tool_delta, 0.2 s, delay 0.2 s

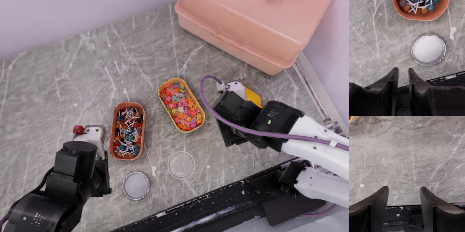R 166 656 105, -5 96 26, 94 -4 33, 44. L -191 595 -14, -1 93 37, 100 0 3, 16. Camera 752, -1 97 24, 100 1 0

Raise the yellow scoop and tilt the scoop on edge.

R515544507512508478501 L500500500500500500501
